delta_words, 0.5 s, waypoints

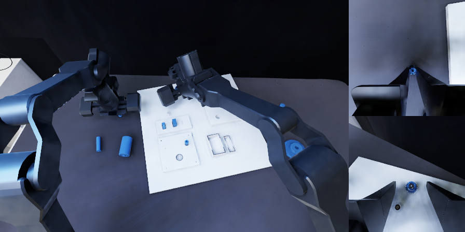R -8 506 440, -36 68 64, 88 0 48, 53. L -218 516 337, -1 98 20, 100 0 7, 9. Camera 538, -3 85 53, 100 4 0

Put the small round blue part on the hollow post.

R up 32 tipaway 0 open 1 L up 40 ccw 8 close 6
